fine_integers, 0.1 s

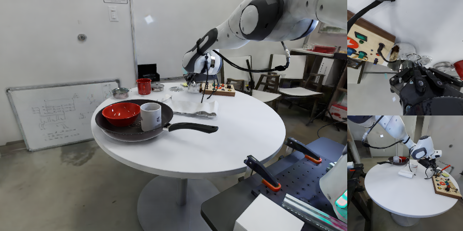R 879 -192 59, 58 -8 -81, 14 99 0, 6. Camera -18 480 402, 75 -47 -45, -52 -85 2
87860,-19197,5930,1788,25049,-562,575

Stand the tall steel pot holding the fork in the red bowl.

88058,-18726,7065,1775,25019,-555,43
